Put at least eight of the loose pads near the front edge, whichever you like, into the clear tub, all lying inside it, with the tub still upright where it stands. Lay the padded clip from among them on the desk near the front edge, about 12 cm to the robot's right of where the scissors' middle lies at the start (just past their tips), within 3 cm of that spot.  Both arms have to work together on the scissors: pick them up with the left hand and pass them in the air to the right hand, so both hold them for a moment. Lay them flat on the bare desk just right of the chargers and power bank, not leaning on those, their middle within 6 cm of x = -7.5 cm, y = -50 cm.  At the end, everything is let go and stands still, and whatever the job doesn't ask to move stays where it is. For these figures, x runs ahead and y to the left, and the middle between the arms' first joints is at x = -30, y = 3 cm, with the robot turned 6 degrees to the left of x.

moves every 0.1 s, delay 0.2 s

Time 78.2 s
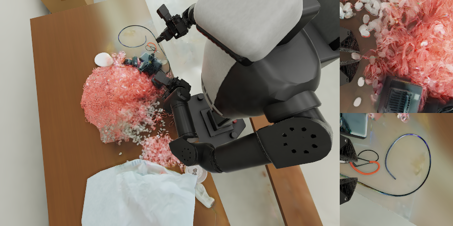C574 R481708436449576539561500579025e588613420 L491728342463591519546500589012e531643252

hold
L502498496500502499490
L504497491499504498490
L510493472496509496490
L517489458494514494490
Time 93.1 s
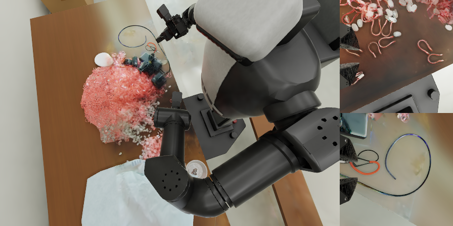C574 R481708436449576539561500579025e588613420 L505723309503596529600500491021e512605229

L482513535509496499500e508529511
L490508520505498499500e508522504
L495503511503498499500
L496500503
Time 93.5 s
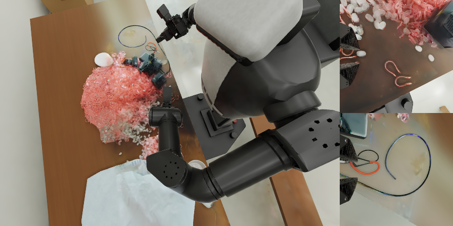C574 R481708436449576539561500579025e588613420 L498728322503591541600499495021e513614234

L497500500
L499499500
hold
hold
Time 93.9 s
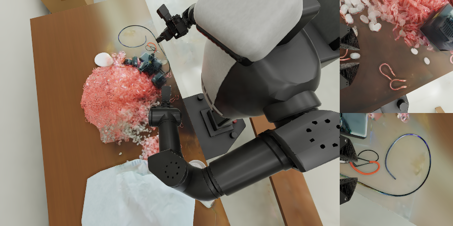C574 R481708436449576539561500579025e588613420 L497729324503591542600499496021e514617234

L499505499
L499511498
L499511497
L501508499
L501506501e507511499
L501506500e508513498
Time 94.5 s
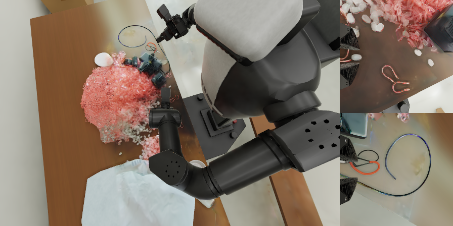C574 R481708436449576539561500579025e588613420 L497732323502591542600499497021e515618234

L500503500500499500480
L499501499500499500480
L499501499500500500487
L499501499500500500491
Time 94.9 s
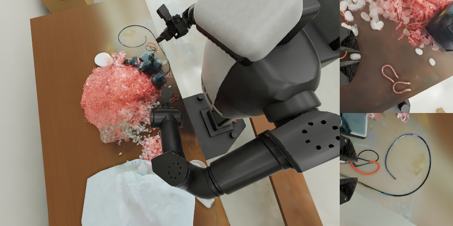C574 R481708436449576539561500579025e588613420 L497733324502591542600499496012e517621234

L499500499500500500491
L500500499500500500491
L500494498
L500487498
L500483499
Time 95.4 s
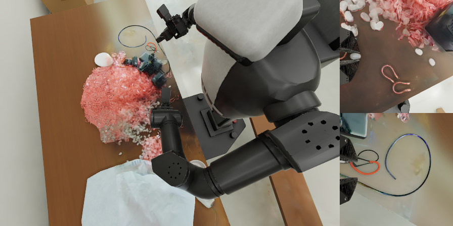C574 R481708436449576539561500579025e588613420 L497733323503591542600499496010e517621234

L499483500
L499490500
L499495501e503503497
Le504505498
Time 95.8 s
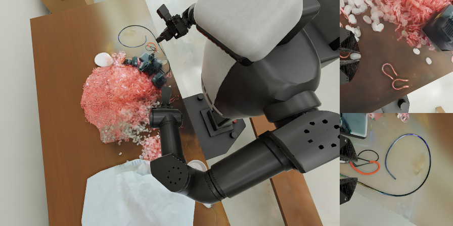C574 R481708436449576539561500579025e588613420 L497728323503591542600499496010e516619232

L502499502
L501499501
hold
hold
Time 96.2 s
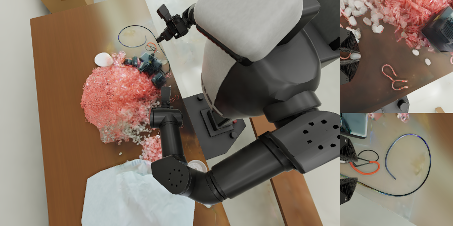C574 R481708436449576539561500579025e588613420 L497727322502591542600499496010e517619230

L504498495498500500491
L506496489497501501491
L513490474494503501491
L521486458490504501491
L526483447488505501491
L529482443487505502491e508479472
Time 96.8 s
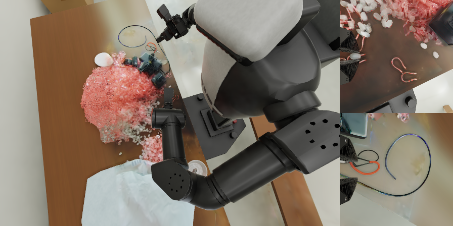C574 R481708436449576539561500579025e588613420 L502724312503594534600500493010e518615226

L530483440486505502491e510481474
L532484442487506501491
L530486440487506502491
L530488438487505503491
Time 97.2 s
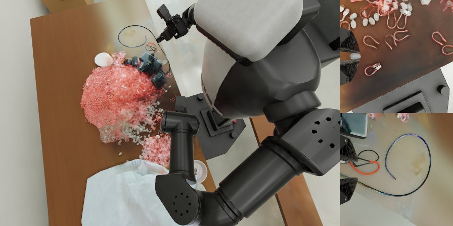C574 R481708436449576539561500579025e588613420 L513718291503599517599500487010e520607217

L531490438487505503491
L531492438486505502491
L530494438486506502491
L530494438487506503491
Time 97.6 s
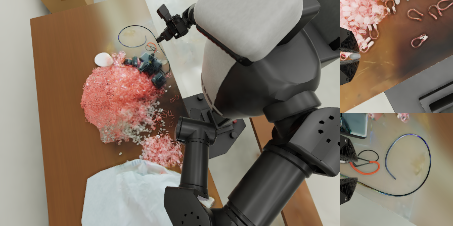C574 R481708436449576539561500579025e588613420 L525713265499600497598501479010e525601209

L528501443487505502491
L525509450488504501491e501502499
L514522467494502501491e493500507
L503531477
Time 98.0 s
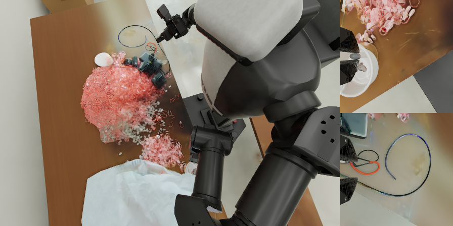C574 R481708436449576539561500579025e588613420 L536713242493597479596500472010e529599204

L498527484
L500521488
L500511496
L500504497e495500505
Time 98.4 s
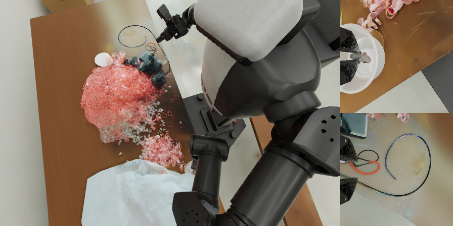C574 R481708436449576539561500579025e588613420 L538723234492597476596500471010e527600206

Le495499504
L497500499
hold
hold
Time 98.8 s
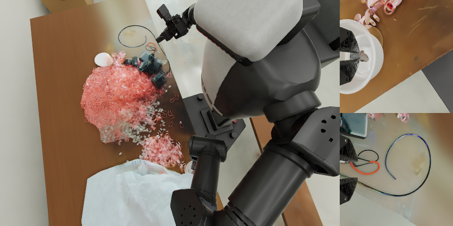C574 R481708436449576539561500579025e588613420 L538725233493597476596500471010e526601208

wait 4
L500500500500500500514
L500500500500500500512
L500500500500500500509
hold
hold
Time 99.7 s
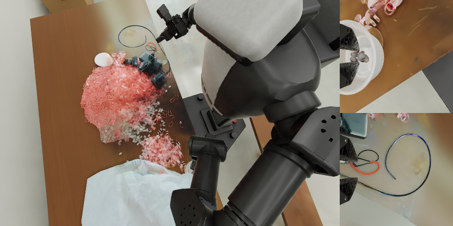C574 R481708436449576539561500579025e588613420 L538725233493597475596500471019e526601208

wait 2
L501494502
L501487503
L503475508
L504466510
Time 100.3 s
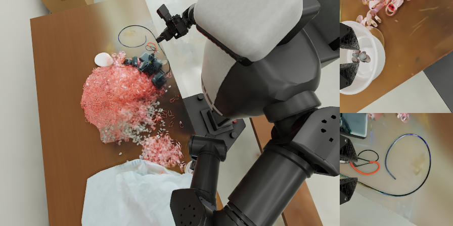C574 R481708436449576539561500579025e588613420 L538723233493596475596500471020e526600208

L503464513e496481500
L501464513e493480503
L497474509
L498484507
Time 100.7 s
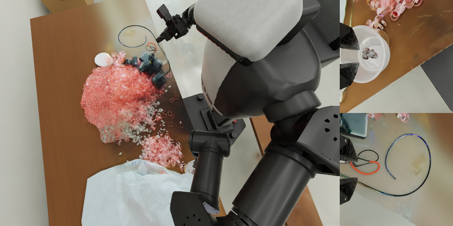C574 R481708436449576539561500579025e588613420 L540710236494596474596499472020e526595206

L501493503e495493504
L500498502e494494505
hold
hold
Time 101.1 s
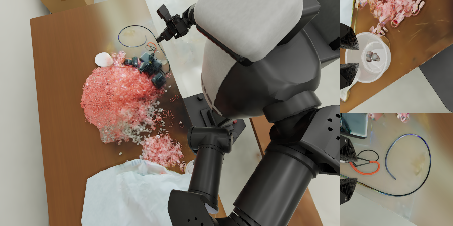C574 R481708436449576539561500579025e588613420 L539704239493597476596500471020e524591207

hold
hold
hold
hold
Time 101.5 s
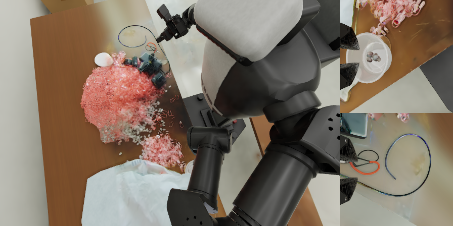C574 R481708436449576539561500579025e588613420 L539704238493597475596500471020e524590208

hold
hold
hold
hold
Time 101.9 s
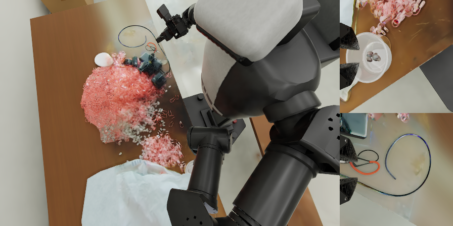C574 R481708436449576539561500579025e588613420 L539704238493597475596500471020e524590208

hold
hold
hold
hold
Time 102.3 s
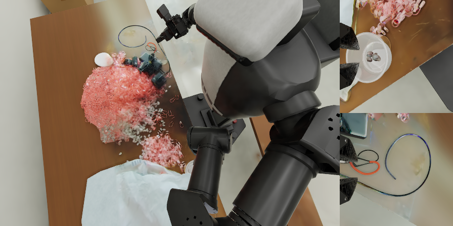C574 R481708436449576539561500579025e588613420 L539704238493597475596500471020e524590208

done
